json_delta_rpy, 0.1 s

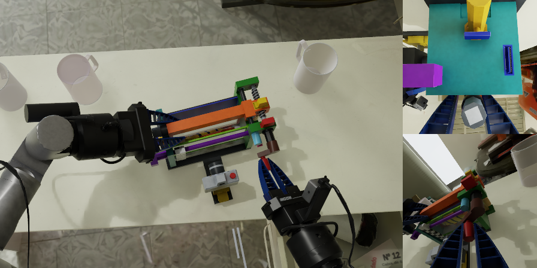R 363 -100 120, 88 42 -21, 26 -80 -54, 17. L 436 88 133, 24 -83 -49, 96 28 0, 34. Camera 138 31 1125, 28 1 -96, 2 -100 0

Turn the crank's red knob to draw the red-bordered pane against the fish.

{"right": {"position": {"x": 0.1, "y": -0.1, "z": 5.4}, "grip": 0.02}, "left": {"position": {"x": -0.5, "y": -0.1, "z": 0.0}, "grip": 0.34}}
